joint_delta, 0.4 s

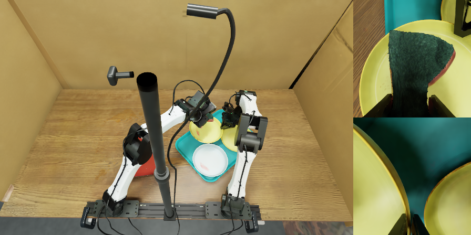R joints -11 130 107 -78 -23 -17, 409 -266 82, -7 40 -91, 7 -91 -41, 3. L joints -43 131 119 -47 4 9, 412 -150 150, 33 -41 -85, -81 -59 -3, 32. Camera -163 -40 994, 57 2 -82, 2 -100 -2

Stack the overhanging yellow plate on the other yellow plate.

R495479495499502500497 L496532488526494492468
